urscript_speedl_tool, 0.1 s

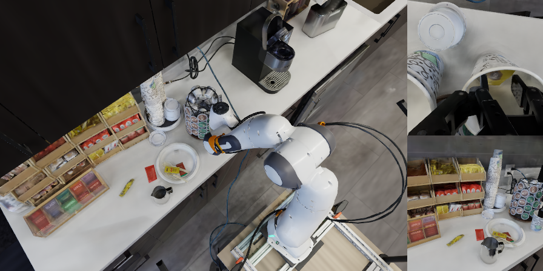R 66 1260 579, 0 100 0, -66 0 -75, 35. Camera 1344, 0 90 44, 100 0 0

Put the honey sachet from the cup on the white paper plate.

speedl(in_tool([0.000, 0.000, 0.000, 0.00, 0.00, 0.00]), a=5)
rq_move(156)
